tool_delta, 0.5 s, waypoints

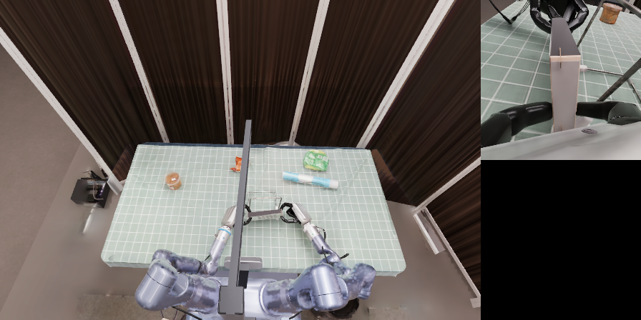R 175 1208 508, -92 39 4, -2 -17 98, 17, tips 5 103 103, -6 122 135, -12 84 79, -28 86 69, -45 90 61. L 32 1192 498, 95 28 11, -7 -16 98, 17, tips -7 98 110, 11 118 140, 15 85 84, 32 86 77, 52 89 73. Camera 1269, -1 82 57, 100 2 0

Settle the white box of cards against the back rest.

R499496494496515499483t500500501i500500500 L478499504502514504483t500500501i500500500
